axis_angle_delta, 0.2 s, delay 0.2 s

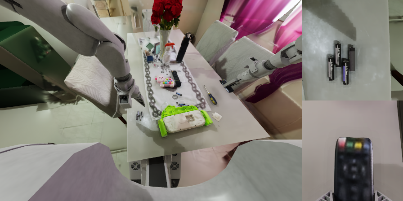R 495 -592 67, 27 3 -96, 11 -99 0, 42. L 297 134 122, 0 1 -100, -8 100 1, 118. Base. Head 0 58. Camera 47 24 588, 52 0 -85, -1 -100 -1

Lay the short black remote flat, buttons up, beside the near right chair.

right position: -0.7 -1.0 -3.4; rotation: -0.11 -0.12 -0.99 1.4; gripper: 3.4
left position: 0.0 0.0 0.0; gripper: 12.0
base: 0.0 0.0 0.0
